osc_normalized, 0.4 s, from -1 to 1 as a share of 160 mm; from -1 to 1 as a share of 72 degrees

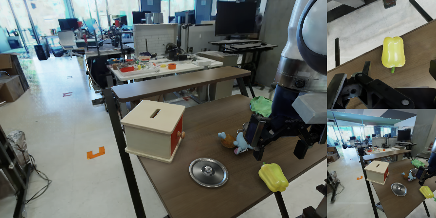R 451 126 78, -2 0 -100, 32 95 0, 88. Camera 264 457 356, 84 -30 -46, -35 -94 -2

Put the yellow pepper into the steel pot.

[-0.026, -0.009, -0.201, 0.002, -0.001, -0.003, -0.99]
